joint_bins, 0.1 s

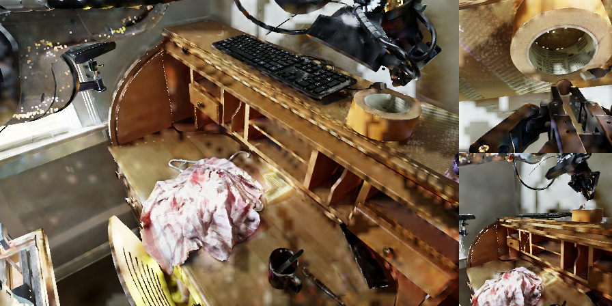R joints 3 37 -39 -52 34 118 -19, 810 -243 522, 57 -10 -81, 17 98 1, 17. Camera 298 -472 730, 42 65 -63, 84 -55 0

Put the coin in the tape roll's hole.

128 128 128 128 128 128 128 0
